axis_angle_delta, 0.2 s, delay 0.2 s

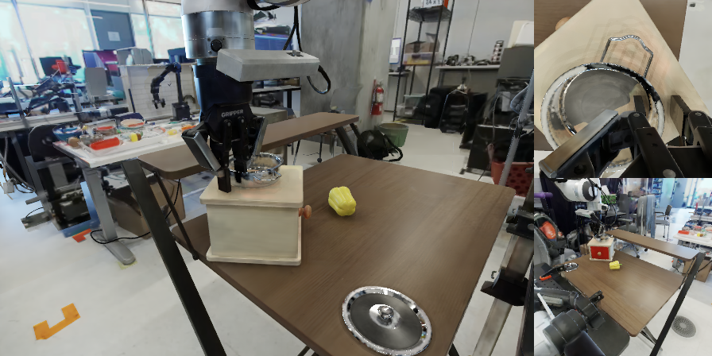R 669 331 126, -1 0 -100, -9 100 0, 30. Camera 342 559 287, 69 -62 -37, -68 -73 -4

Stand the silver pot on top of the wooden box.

position: 0.0 -0.1 2.4; gripper: 3.6
